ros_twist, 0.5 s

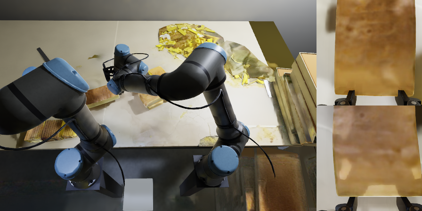R 489 191 47, -9 23 -97, 94 35 0, 58. L 389 450 51, 9 -23 -97, -93 -36 0, 58. Camera -187 -28 988, 51 -3 -86, -2 -100 2

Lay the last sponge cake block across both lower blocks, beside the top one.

right_twist: {linear: {x: 0.025, y: -0.041, z: 0.000}, angular: {x: 0.00, y: 0.02, z: 0.04}}
right_gripper: {position: 0.058}
left_twist: {linear: {x: 0.017, y: -0.043, z: 0.000}, angular: {x: -0.02, y: 0.00, z: 0.03}}
left_gripper: {position: 0.058}
